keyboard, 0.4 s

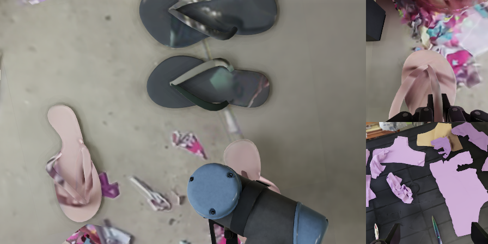R 1146 -64 -124, 0 86 51, 100 1 -2, 88. L 229 970 -302, 35 86 -38, -94 33 -11, 14. Camera 368, 11 99 -13, 99 -11 0

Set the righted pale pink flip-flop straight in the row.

L> a20 f1 w8 i8 e26 j4 x14
